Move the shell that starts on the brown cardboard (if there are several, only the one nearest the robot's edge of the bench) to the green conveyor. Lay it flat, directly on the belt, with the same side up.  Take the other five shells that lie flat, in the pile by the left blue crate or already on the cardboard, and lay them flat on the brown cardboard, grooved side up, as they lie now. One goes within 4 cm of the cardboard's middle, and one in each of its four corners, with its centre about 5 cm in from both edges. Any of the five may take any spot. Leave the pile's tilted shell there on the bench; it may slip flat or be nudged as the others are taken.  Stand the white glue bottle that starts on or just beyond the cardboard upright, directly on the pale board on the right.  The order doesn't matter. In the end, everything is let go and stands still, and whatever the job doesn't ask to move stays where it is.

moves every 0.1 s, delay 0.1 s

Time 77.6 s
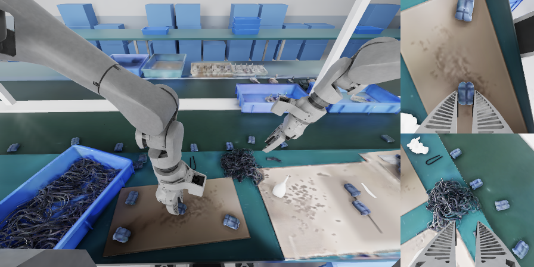C542 R568625366469594513546503589044e624516284 L479646313500600500475500403032e427496319 E500542

L500505501
L500505501
L499504502500500500514
L499502502500500500514
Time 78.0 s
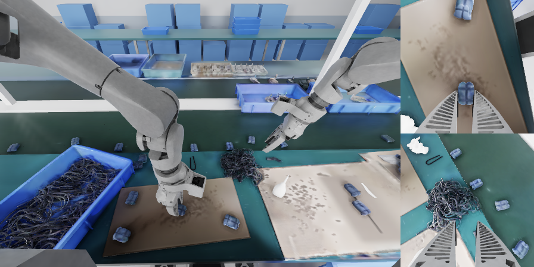C542 R568625366469594513546503589044e624516284 L479647313500600499475500403036e427497319 E500542

L500501501500501500510
hold
hold
L499501502
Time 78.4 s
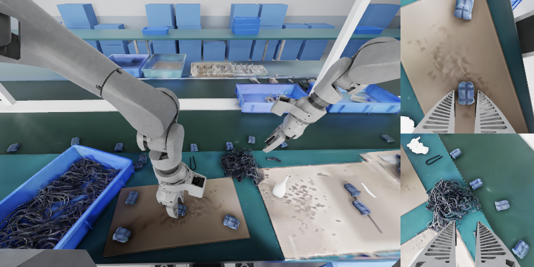C542 R568625366469594513546503589044e624516284 L479648313500600499475499403045e427497319 E500542

hold
hold
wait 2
L500489501
L500478501
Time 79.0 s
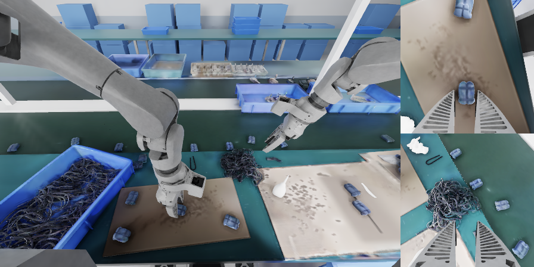C542 R568625366469594513546503589044e624516284 L479647314500600499474500403045e426495318 E500542

L493474510500503500500
L486476519501506500500
L485483528501508500500
L484489530501510500500
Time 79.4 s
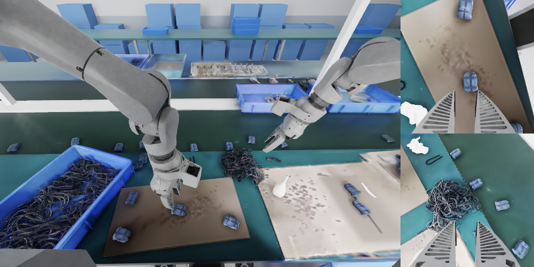C542 R568625366469594513546503589044e624516284 L474638319500600499466499406045e423488314 E500542

L483493533501511499500
L484495532500511499500
L484496533501510499500
L484498533501511499500e490500495
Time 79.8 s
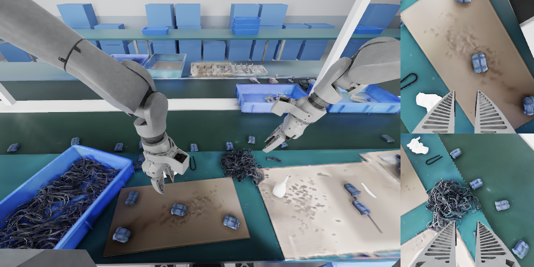C542 R568625366469594513546503589044e624516284 L466637332500600499451499413045e420483311 E500542

L484498532500511499500e490503497
L483499530500510500500
L483499531500510500500
L483500531500511499500
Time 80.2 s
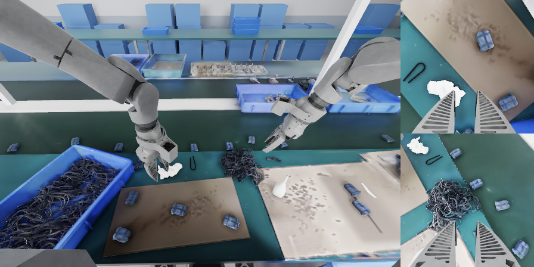C542 R568625366469594513546503589044e624516284 L460637343500600500439500420045e418484310 E500542

L482500530500511499500
L481501528500511500500
L480501527500511500500
L479502526499511500500e494515504
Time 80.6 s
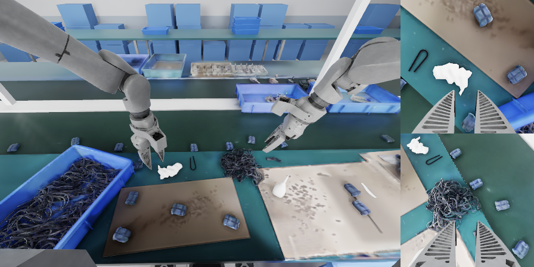C542 R568625366469594513546503589044e624516284 L451637357500600500426500433045e417487311 E500542

L478502524499511500500e494516505
L478503521499510499500
L488502511499506499500
L490502508500507500500
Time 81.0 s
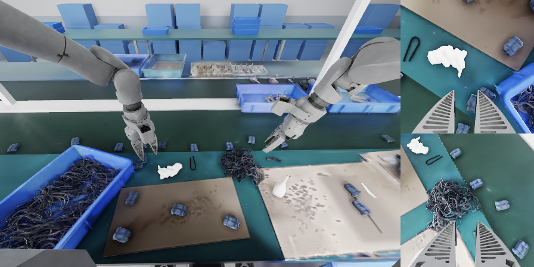C542 R568625366469594513546503589044e624516284 L442637366500600499417500444045e416491313 E500542

L488501511500510500500
L493501508500506499500
L495501505500506499500
L492501506500509499500
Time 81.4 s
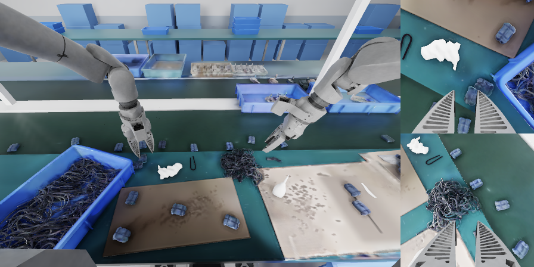C542 R568625366469594513546503589044e624516284 L438637369500600500412499453045e416493314 E500542

L495501504500507499500
L497501503500507500500
L496500504500509500500
L498500503500507499500
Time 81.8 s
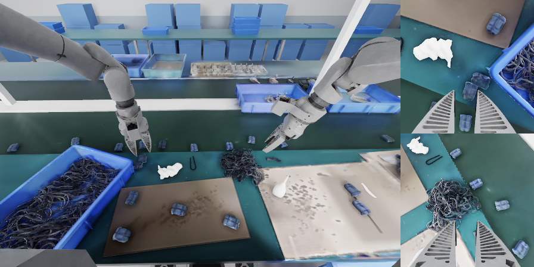C542 R568625366469594513546503589044e624516284 L435637370499600500407499463045e416495314 E500542

L499501502500507499500
L498501503500509500500
L500501501499506500500
L500501501499507499500
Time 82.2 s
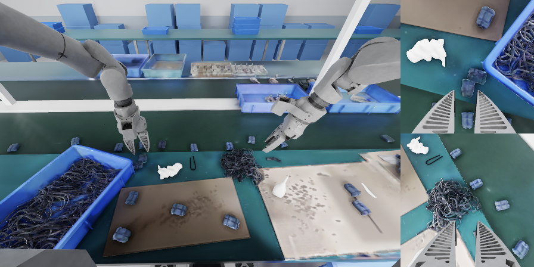C542 R568625366469594513546503589044e624516284 L433637372499600500404499473045e417496315 E500542

L499501502500510499500
L499501502500509499500
L500500502500506499500
L500500501500503500500
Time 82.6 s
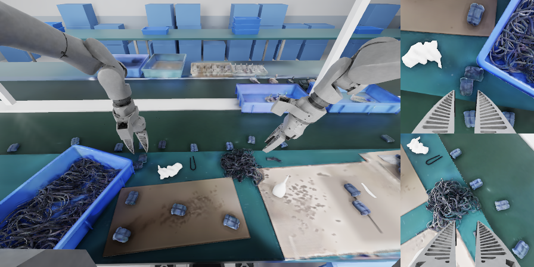C542 R568625366469594513546503589044e624516284 L431637373500600500401500484045e418497316 E500542

L502501500
L503501500
L502501500
L502500500
L502500500
L502500500
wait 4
